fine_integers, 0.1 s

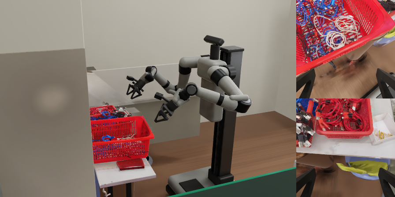R 506 -291 156, 72 -1 -70, 0 -100 1, 89. L 518 212 194, 57 -42 -71, -59 -81 0, 89. Base. Camera 1181 1661 886, -36 -87 -34, -92 38 0
50633,-29078,15589,28870,-13,12169,8903,51792,21153,19403,25709,-8322,10617,8915,0,0,0

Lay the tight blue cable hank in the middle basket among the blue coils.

50633,-29081,15591,28862,-11,12181,8900,51800,21163,19419,25711,-8320,10613,8915,962,-262,0
